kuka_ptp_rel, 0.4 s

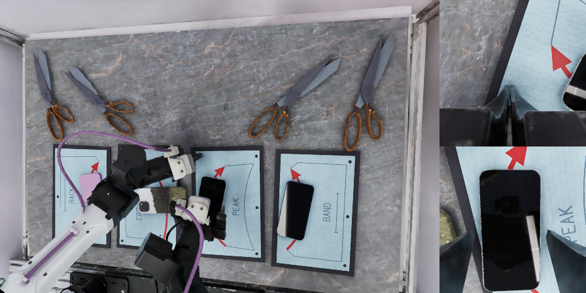R joints 55 105 64 -29 40 59, 277 -44 37, 67 -14 -73, -18 -98 2, 83. L joints -29 122 73 8 33 26, 409 -17 25, 28 -79 -54, -94 -33 0, 0. Camera 456 -199 681, -3 19 -98, 1 -98 -19

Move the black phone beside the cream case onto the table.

R: PTP_REL {A1 0.06, A2 0.86, A3 -1.15, A4 1.87, A5 0.02, A6 0.06}
